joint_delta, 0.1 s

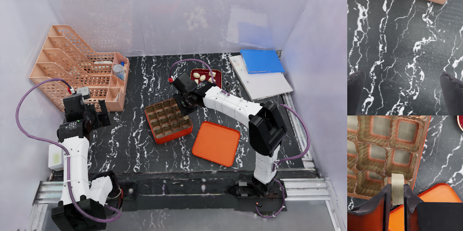R joints 44 107 89 -43 4 13, 314 -3 112, 38 27 -88, 52 -85 -4, 14. L joints 14 51 51 -45 -1 0, 241 365 177, 68 17 -71, 24 -97 0, 92. Camera -195 21 954, 51 2 -86, -1 -100 -3

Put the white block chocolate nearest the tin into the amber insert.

R598524543487593661493
